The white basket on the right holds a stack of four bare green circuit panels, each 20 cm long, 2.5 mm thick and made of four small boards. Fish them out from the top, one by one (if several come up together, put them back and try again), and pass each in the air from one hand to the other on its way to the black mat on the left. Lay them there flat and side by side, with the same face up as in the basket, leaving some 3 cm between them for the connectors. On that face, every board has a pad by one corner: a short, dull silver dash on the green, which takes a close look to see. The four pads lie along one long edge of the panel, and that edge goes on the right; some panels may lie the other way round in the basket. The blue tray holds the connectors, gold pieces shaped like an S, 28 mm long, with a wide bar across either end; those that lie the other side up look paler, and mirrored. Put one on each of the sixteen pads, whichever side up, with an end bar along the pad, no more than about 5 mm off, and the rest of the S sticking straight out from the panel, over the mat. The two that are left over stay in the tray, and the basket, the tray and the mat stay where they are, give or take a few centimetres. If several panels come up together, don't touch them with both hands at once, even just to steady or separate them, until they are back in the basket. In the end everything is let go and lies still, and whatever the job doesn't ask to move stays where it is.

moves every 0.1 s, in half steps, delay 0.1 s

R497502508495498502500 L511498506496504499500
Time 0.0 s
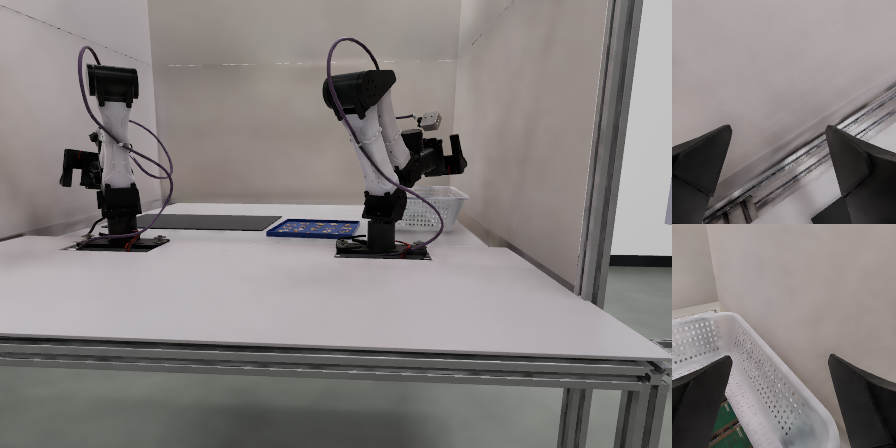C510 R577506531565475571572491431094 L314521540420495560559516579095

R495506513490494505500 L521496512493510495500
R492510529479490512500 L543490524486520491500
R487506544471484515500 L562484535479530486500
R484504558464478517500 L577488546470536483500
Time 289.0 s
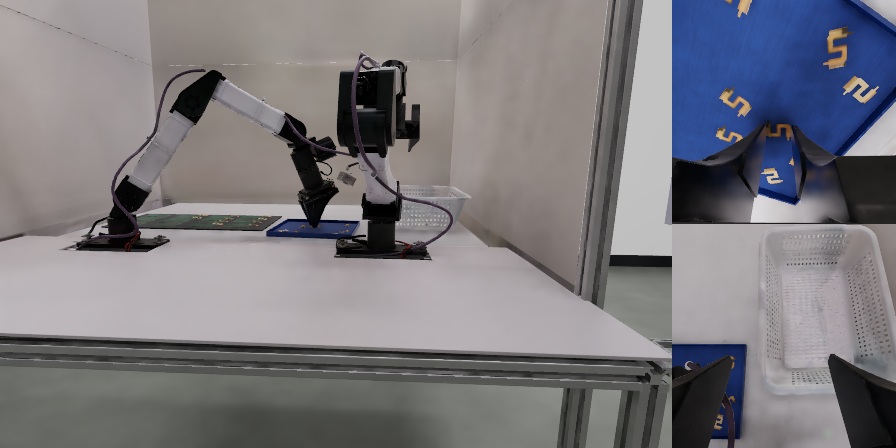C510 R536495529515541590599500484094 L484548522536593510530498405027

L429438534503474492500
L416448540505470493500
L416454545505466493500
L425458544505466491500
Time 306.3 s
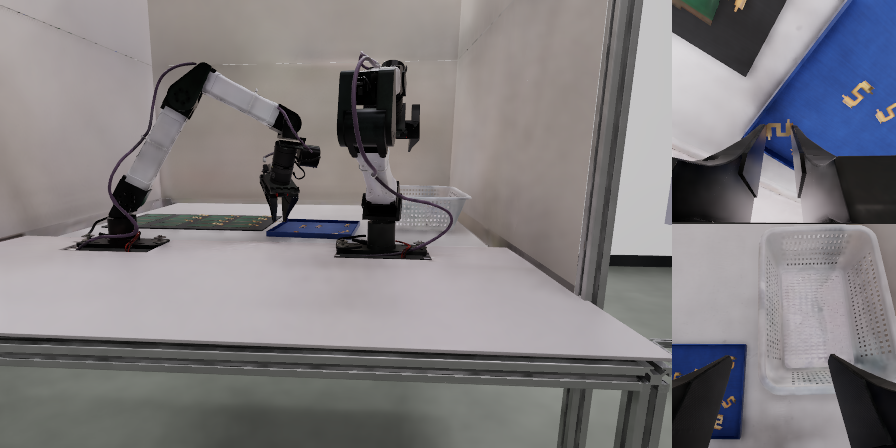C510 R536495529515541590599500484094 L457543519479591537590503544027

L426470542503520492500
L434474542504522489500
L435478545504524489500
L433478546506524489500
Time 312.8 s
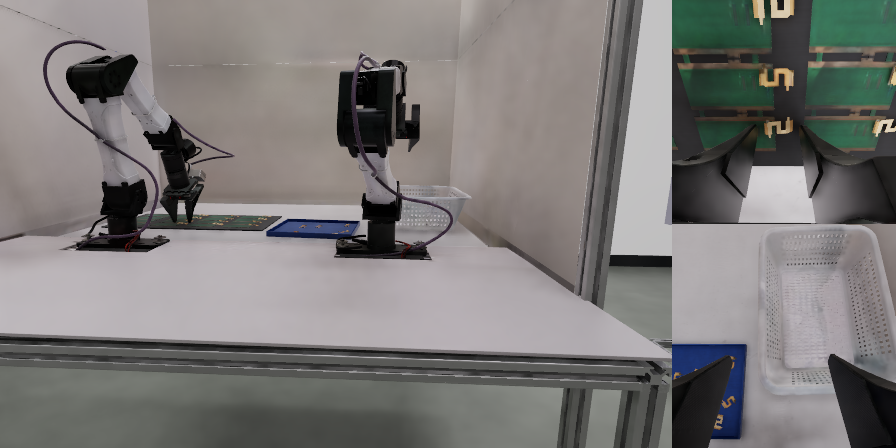C510 R536495529515541590599500484094 L384549546505591540599499489044

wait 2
L500486500
L500472500
L500466500
L501460504
L503452510
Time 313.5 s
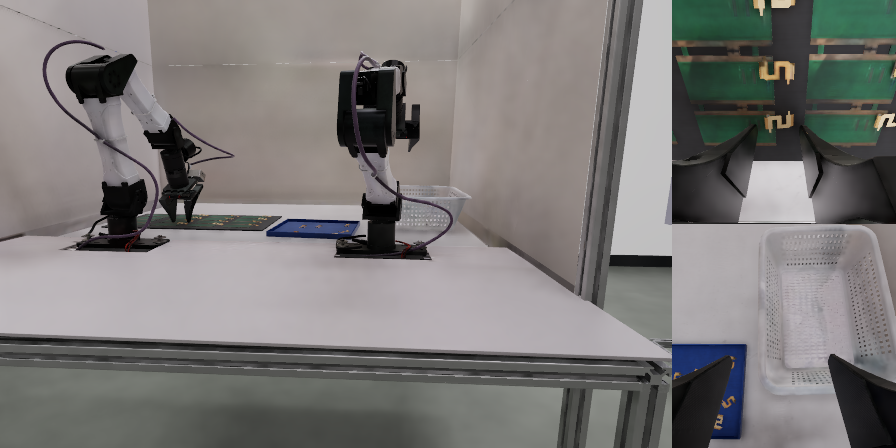C510 R536495529515541590599500484094 L384548545505592538599499489044

L506450508504502499500
L526452505504512499495
L544456501504522499495
L572466496503534499500
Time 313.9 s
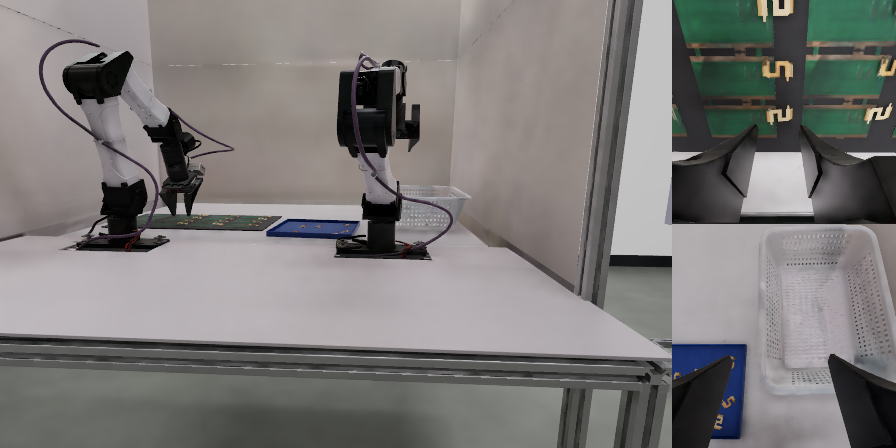C510 R536495529515541590599500484094 L385544545506592539599499488041

L590472492503544499500
L572478496503536499500
L575482497503538499500
L580486494500542500500
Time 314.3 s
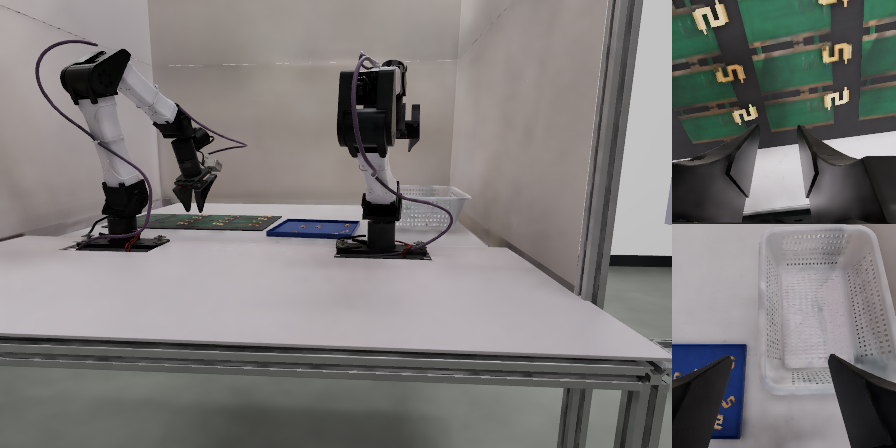C510 R536495529515541590599500484094 L395541544513591538596499471039

L569488497500536500500
L580486494501542498500
L582486495501542498500
L573486498503536499500
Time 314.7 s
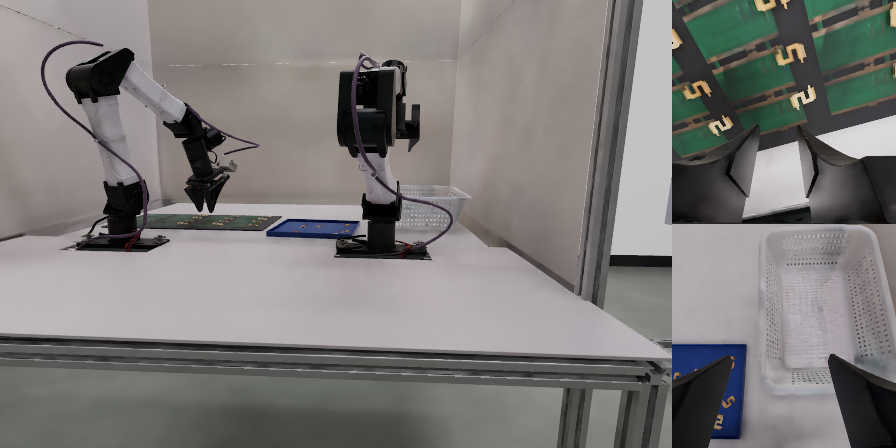C510 R536495529515541590599500484094 L404541542518592535590499455039

L585486494501542496500
L587486493501544496500
L577486498503538497500
L589486495501544496500
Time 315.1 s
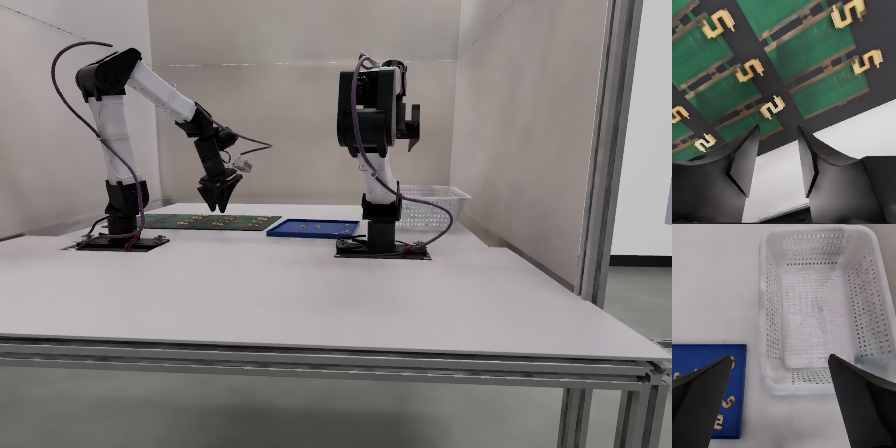C510 R536495529515541590599500484094 L415541541523592531580500440039

L592488492502546494500
L580486496502540494500
L588488491502544494500
L593488490502546494500
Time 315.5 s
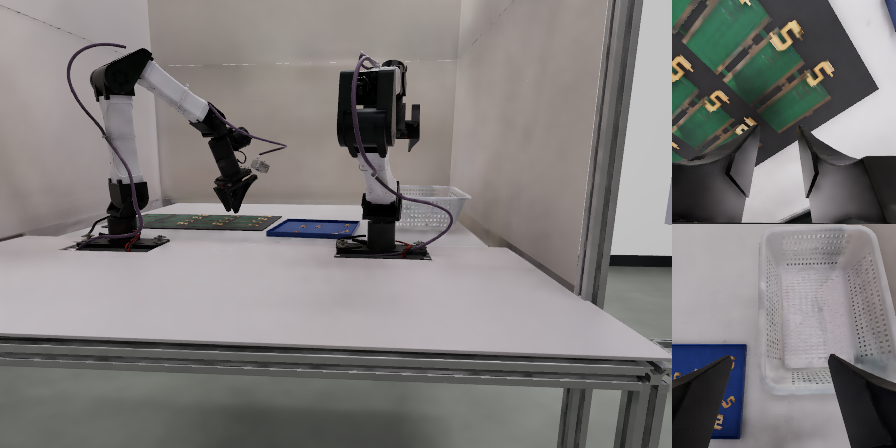C510 R536495529515541590599500484094 L425541539528592526568499427039

L580486494504540495500
L589488489502544494500
L589490487502546494500
L579488492502540494500
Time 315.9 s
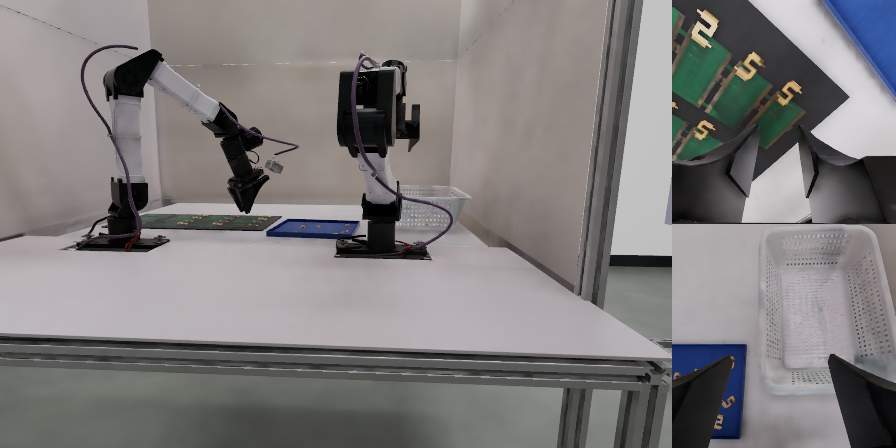C510 R536495529515541590599500484094 L435541539533592521555500416039

L589492483499544496500
L590492481499548496500
L579490486499540496500
L584494479499546497500
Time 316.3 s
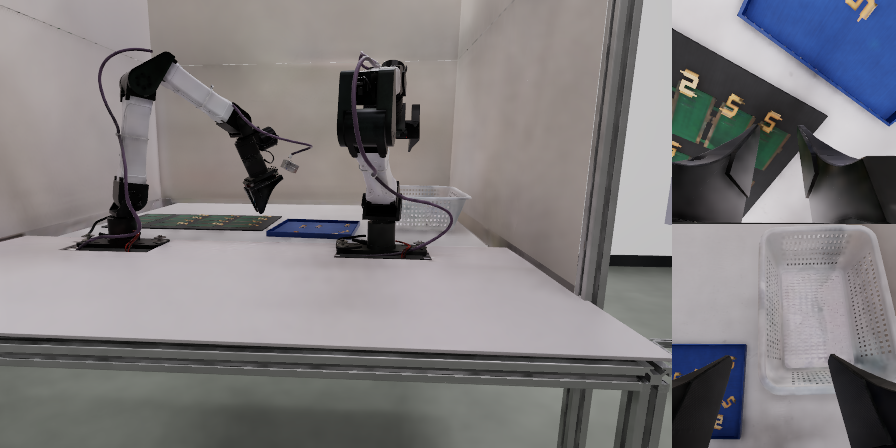C510 R536495529515541590599500484094 L446541538537592515539500408039

L583496474497548497500
L573496479497542497500
L580500473497546497500
L576502472496546499500
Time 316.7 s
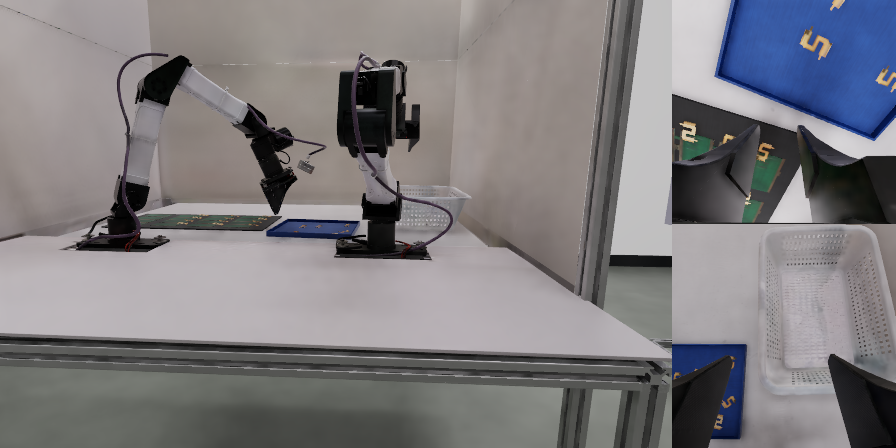C510 R536495529515541590599500484094 L457541537539592509522500402039

L572498477496542499500
L567504473496540499500
L552508472496536499500
L549508475496534499500
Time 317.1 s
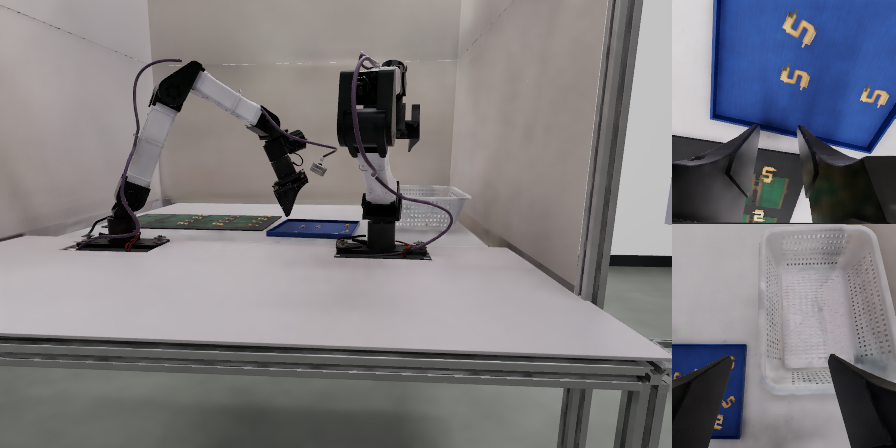C510 R536495529515541590599500484094 L466543536540592502506500400039

L547506476496530499500
L542504477497526497500
L533500478497522497500
L529498478495520496500
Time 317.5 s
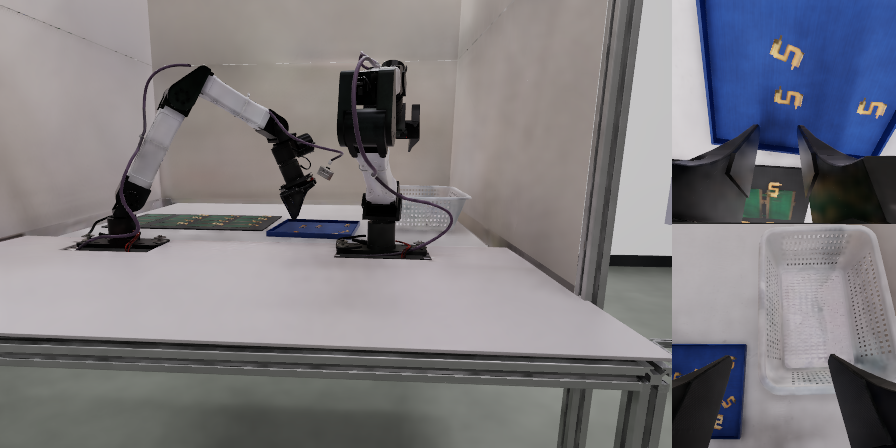C510 R536495529515541590599500484094 L471545535539592498496500400039

L533498480495520496500
L535500480495520496500
L533502478496520499500
L528500476496518499500
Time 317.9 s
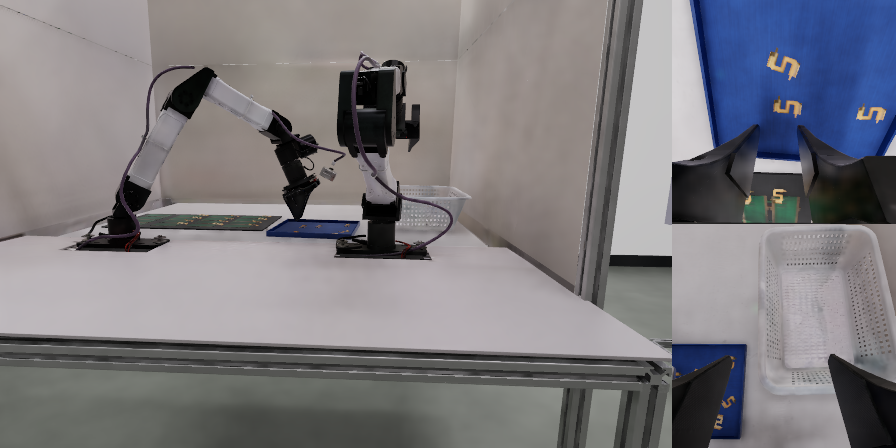C510 R536495529515541590599500484094 L473545535540592496491500400039

L523498478494516498500
L517494481494512498500
L515494482495510496500
L514494484495510496500
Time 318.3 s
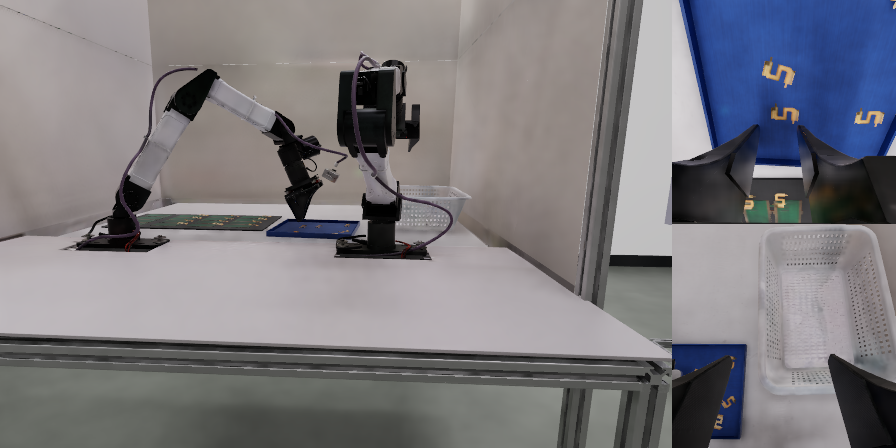C510 R536495529515541590599500484094 L475546534539592495488500401039

L514496484495510496500
L512496483496508499500
L511496487498506499500
L505500491
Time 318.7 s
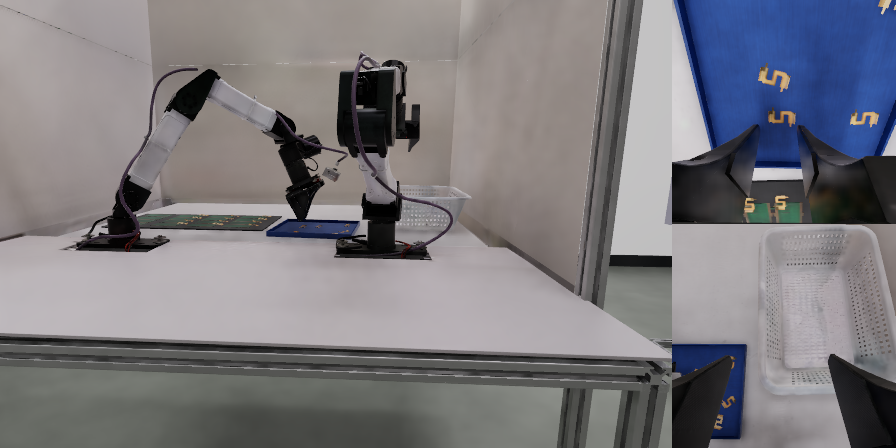C510 R536495529515541590599500484094 L476545533540591492485498401039

hold
L497502503
L497502503
L499500504
L499500504
L499500504
L499500504
hold
L499502504
L499506504
L499512504
L499518504
L501518504
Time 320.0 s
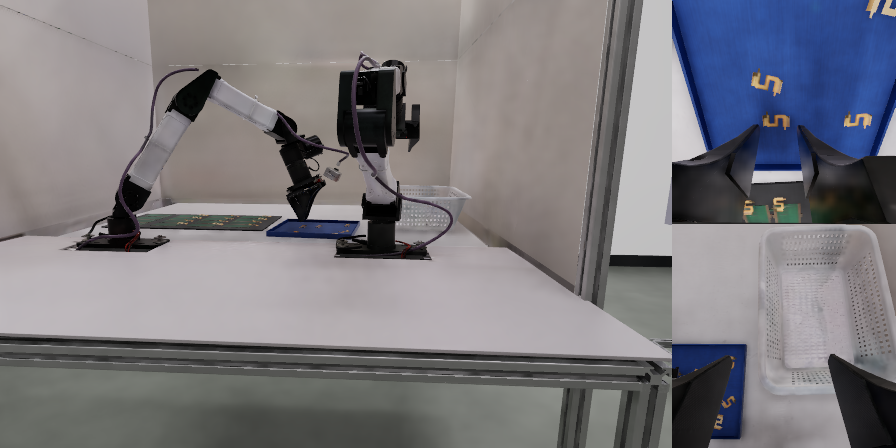C510 R536495529515541590599500484094 L477546532539591491483498401039

L501520504501498498500
L499524504
L497522503
L493524502
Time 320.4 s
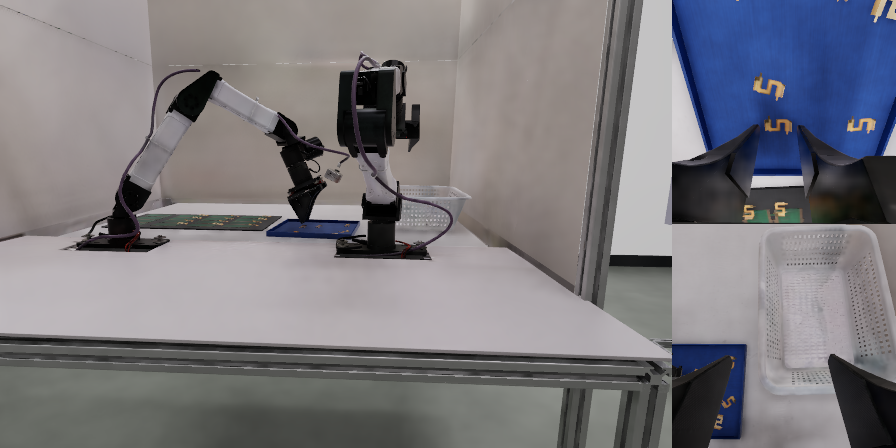C510 R536495529515541590599500484094 L477547532540591491483498401039

L492524504
L493522502
L490520503
L491518501
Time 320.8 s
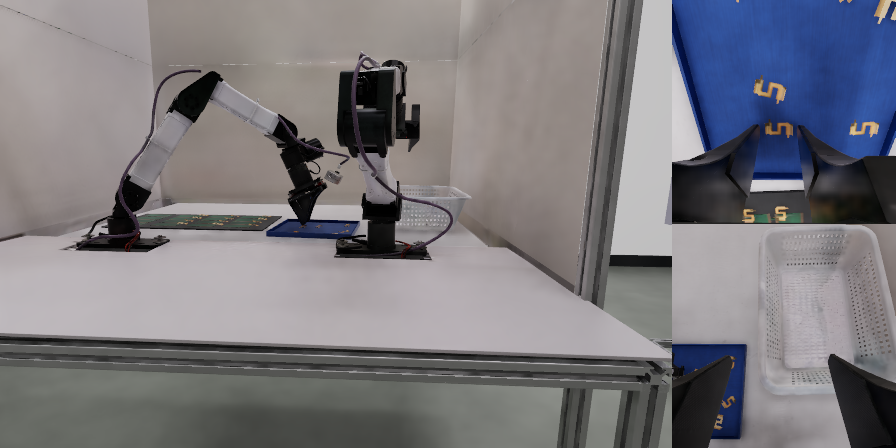C510 R536495529515541590599500484094 L478548532541591492483499401039

L491516501
L489516500
L489516500
L491514501
L495506502
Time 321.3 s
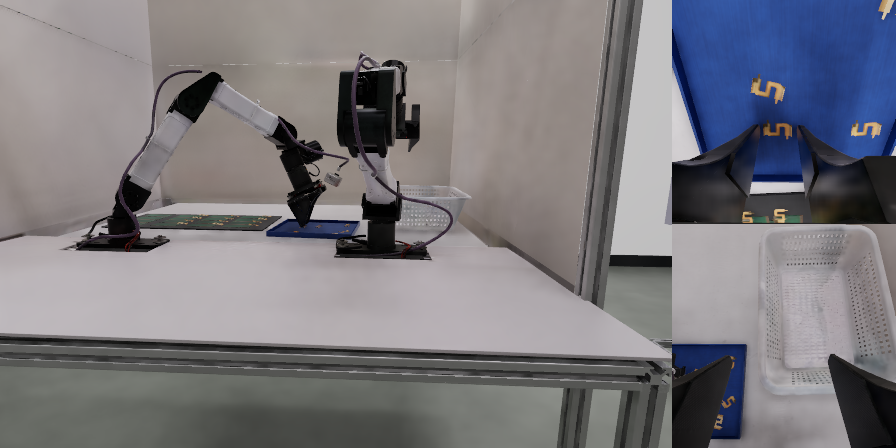C510 R536495529515541590599500484094 L477550532540591491483498401039

hold
hold
hold
hold
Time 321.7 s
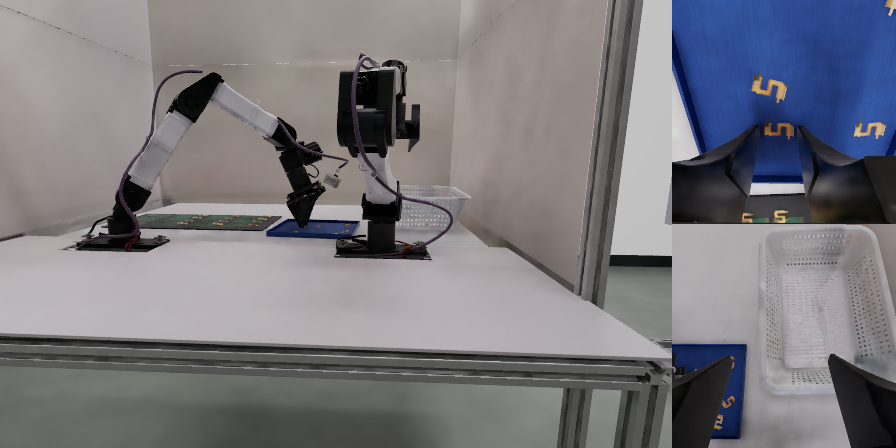C510 R536495529515541590599500484094 L476550533540591492484498401039

hold
L500500500
L501502498
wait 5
L500500500
L500500500499500502494
L500500500500500500494
L500500500500500500488
L500498500500498500488
L500498500500500500488
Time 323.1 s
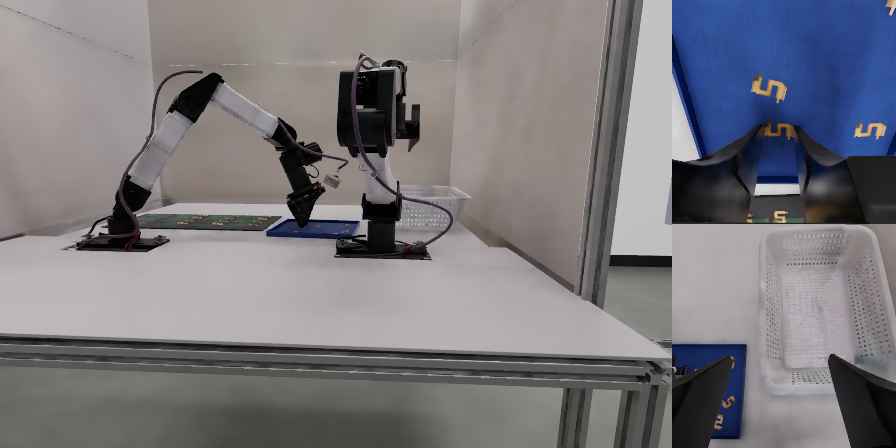C510 R536495529515541590599500484094 L476550533540591492484498401030

L500498500500500500488
L500498500500500500494
L500498500500500500494
L500486500500500500494
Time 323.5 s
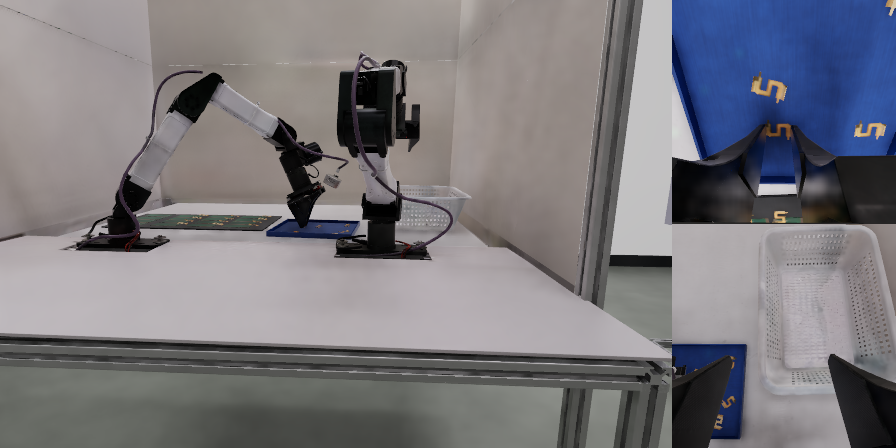C510 R536495529515541590599500484094 L476550533540591492484498401027

L500472500500500500504
L500468500
L500462500
L506452502
L508442503
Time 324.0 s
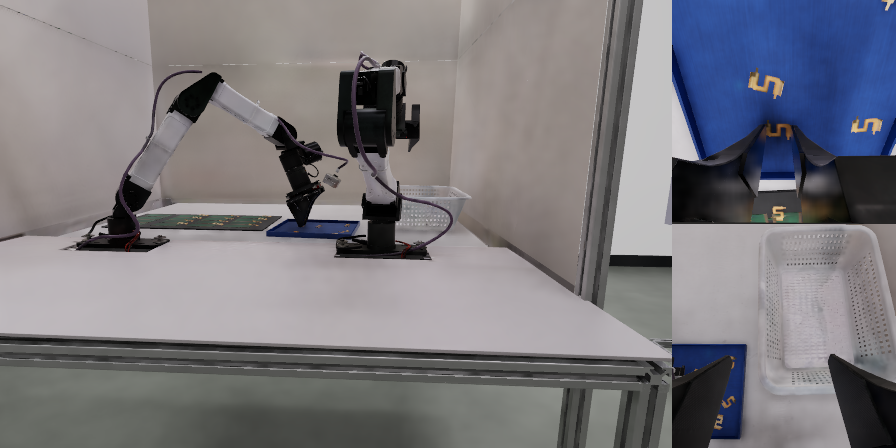C510 R536495529515541590599500484094 L476550532538592491484497401027

L493436513503494497500
L477434517503488497500
L449444531503476497500
L428442542504468495500
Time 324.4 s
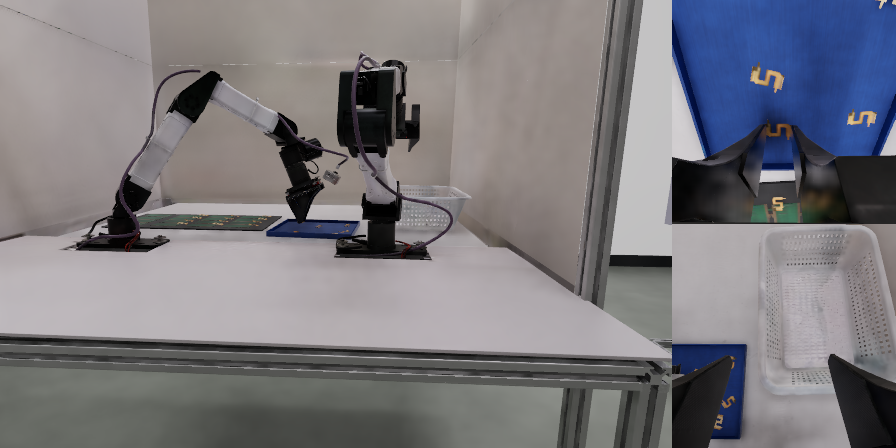C510 R536495529515541590599500484094 L474547533537592490485496401027

L418450547505464493500
L420458552506462494500
L424466552508462494500
L425470550508462494500
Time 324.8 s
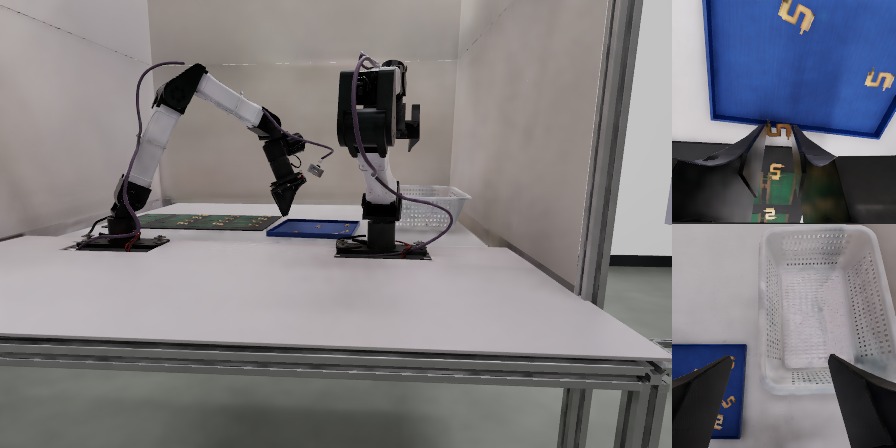C510 R536495529515541590599500484094 L461543538538592495502494400027

L422470553510460495500
L421468555511460493500
L422466557513460494500
L421468557510460495500
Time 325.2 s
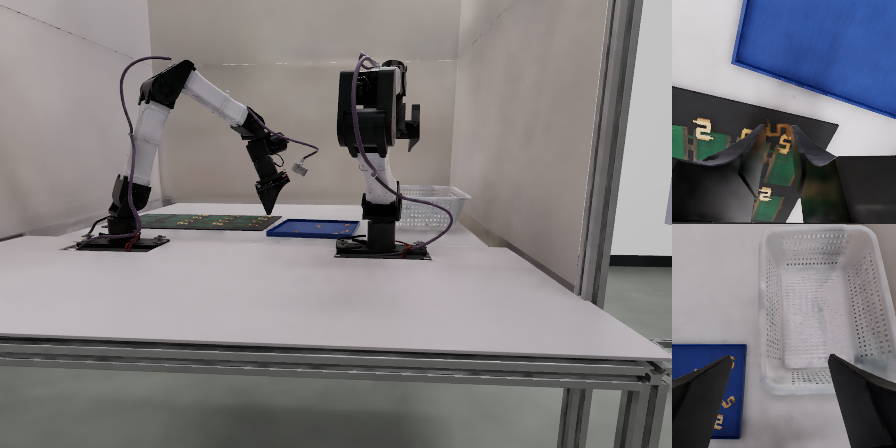C510 R536495529515541590599500484094 L449543544538592502520494402027

L419472554510460495500
L417474554510460497500
L416476551510460497500
L416474551511462498500
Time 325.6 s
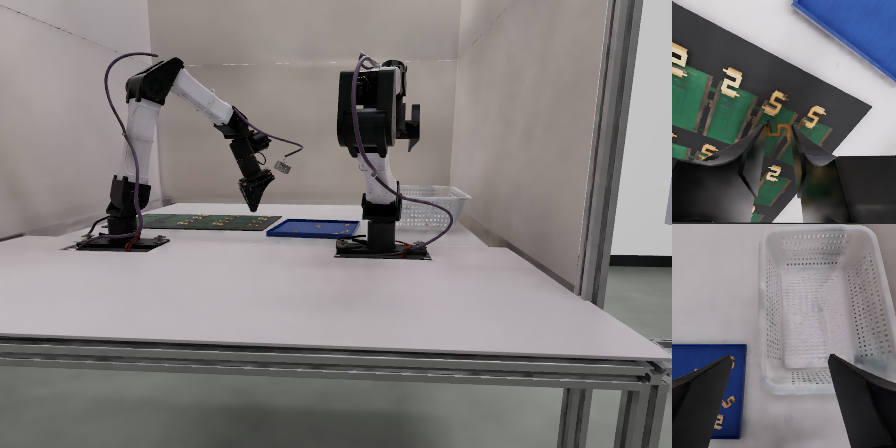C510 R536495529515541590599500484094 L436542551537592510538494408027

L416476551511462498500
L414478552511462500500
L414478552511462500500
L414480550509462499500
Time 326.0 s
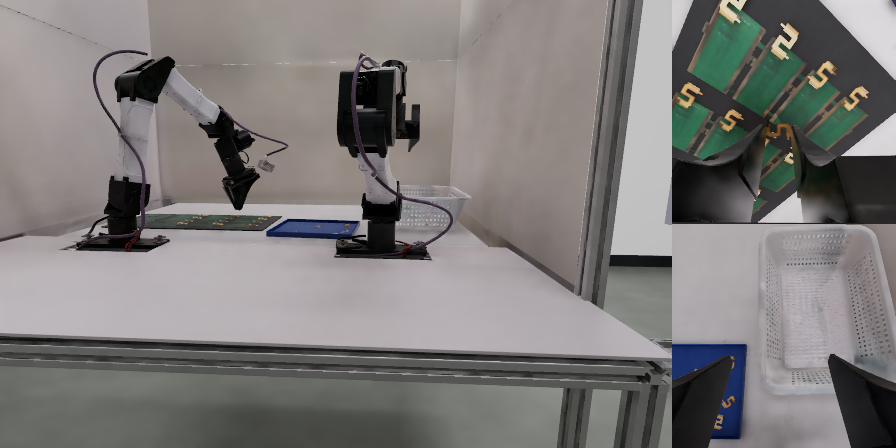C510 R536495529515541590599500484094 L423541557535592517555495416027

L412480550509462499500
L411478549511462500500
L411478547510462501500
L411480547510462501500
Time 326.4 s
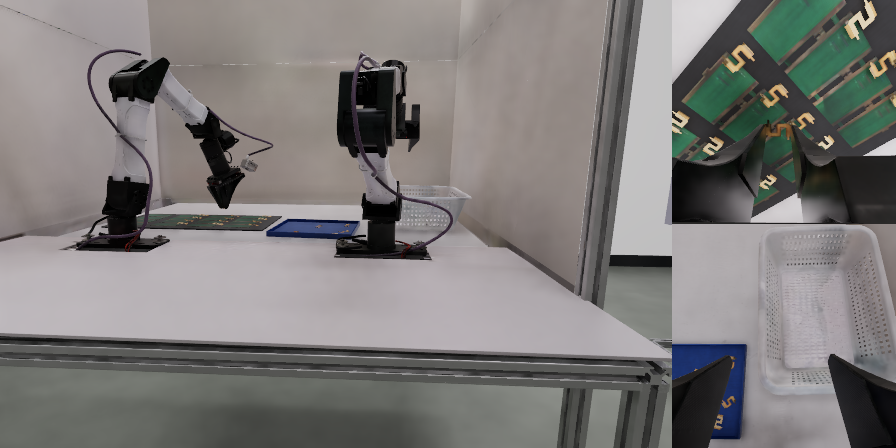C510 R536495529515541590599500484094 L410541564531592523569495428027

L411480547510462501500
L411482549510462501500
L410482551509462503500
L411484553509462503500
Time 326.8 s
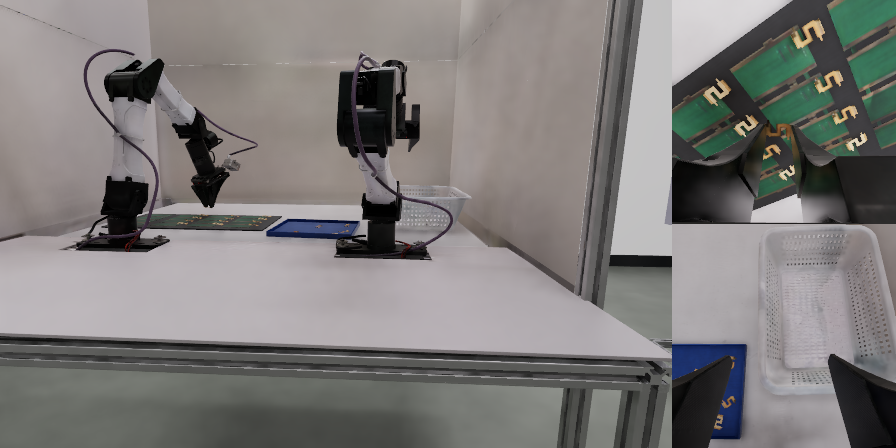C510 R536495529515541590599500484094 L396541569526592529581495442027

L412486556509462503500
L410488562508462503500
L410492562508462503500
L410492562507462505500
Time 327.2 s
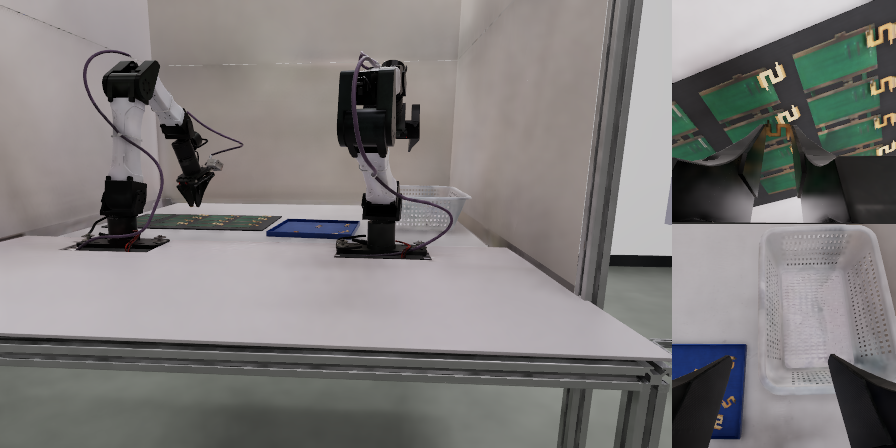C510 R536495529515541590599500484094 L383542575520592533591495458027

L414498557509464505500
L424500552509468505500
L435500547509472505500
L446496545509476505500
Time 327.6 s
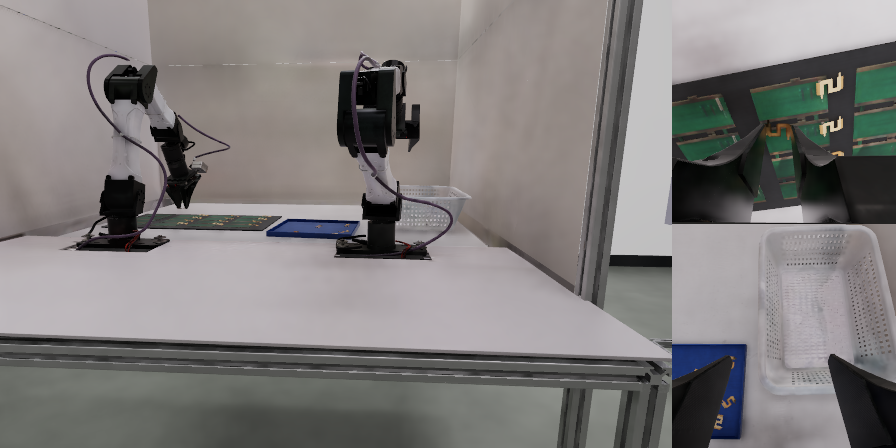C510 R536495529515541590599500484094 L372544580514593535596495473027

L453492543509480505500
L464488536509484505500
L467488533509486505500
L470490530509486505500
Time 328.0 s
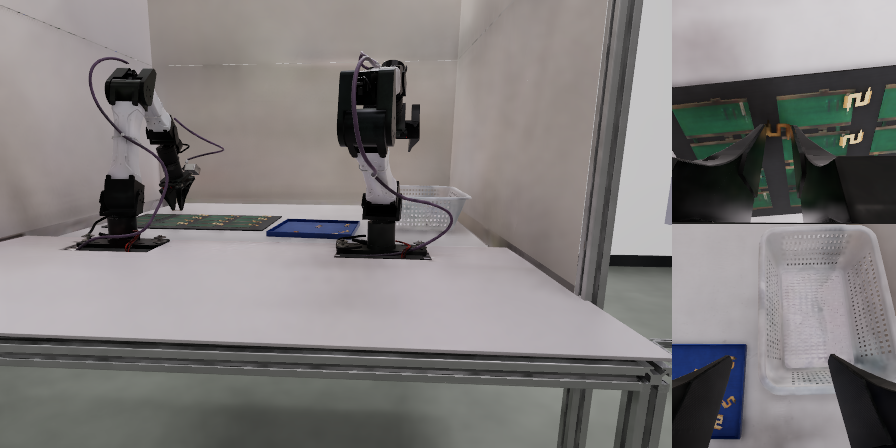C510 R536495529515541590599500484094 L367546583511593536598496481027

L470490532509488505500
L468490531509488505500
L468488531509488505500
L468488529509488505500
